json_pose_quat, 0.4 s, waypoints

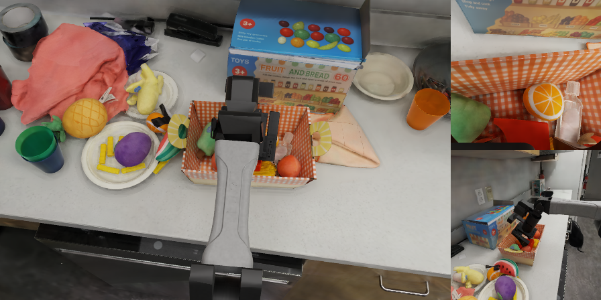R 574 -2 44, 52 -14 -84, -8 -99 12, 68. Camera 156 -1 769, 50 6 -86, 13 -99 0
{"arm": {"position": [0.574, -0.002, 0.044], "rotation": [0.068, 0.959, -0.020, 0.274], "gripper": 0.068}}

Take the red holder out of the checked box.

{"arm": {"position": [0.573, -0.004, 0.038], "rotation": [0.067, 0.961, -0.017, 0.269]}}
